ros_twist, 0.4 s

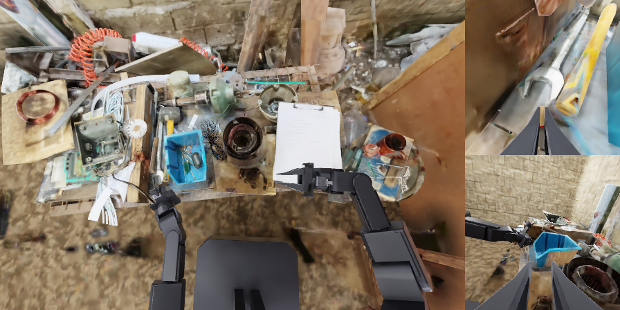R 471 -41 248, 1 100 -1, 99 0 17, 22. L 450 396 12, 77 45 -46, 50 -87 0, 5. Camera 374 99 885, 25 1 -97, 4 -100 0

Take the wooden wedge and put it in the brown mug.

right_twist: {linear: {x: 0.000, y: 0.000, z: 0.000}, angular: {x: 0.00, y: 0.00, z: 0.00}}
right_gripper: {position: 0.022}
left_twist: {linear: {x: -0.018, y: -0.016, z: 0.083}, angular: {x: 0.00, y: -0.01, z: 0.00}}
left_gripper: {position: 0.000}
